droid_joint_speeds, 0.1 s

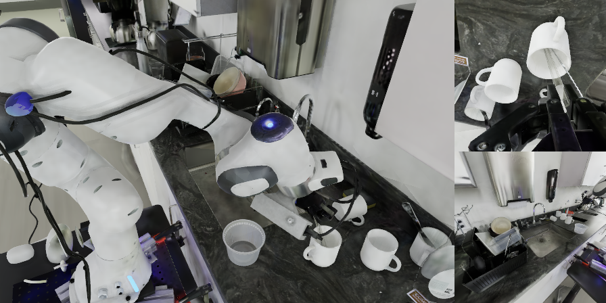R joints 18 -27 -50 -151 -11 157 -41, 454 -227 198, 48 1 -88, -23 96 -12, 9. Camera 22 -614 780, 36 73 -59, 90 -44 0

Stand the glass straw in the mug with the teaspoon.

[0.02, 0.00, -0.02, 0.01, -0.01, 0.01, 0.00, 0.99]
